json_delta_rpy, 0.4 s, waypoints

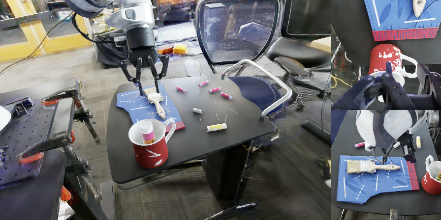R 420 6 140, -8 -46 -89, 99 -9 -4, 41. Camera 355 -441 414, 18 77 -61, 95 -30 -9

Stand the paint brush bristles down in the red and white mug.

{"arm": {"position": {"x": 23.1, "y": 64.6, "z": -17.4}, "rotation": {"roll": 36.4, "pitch": -2.8, "yaw": 0.2}}}
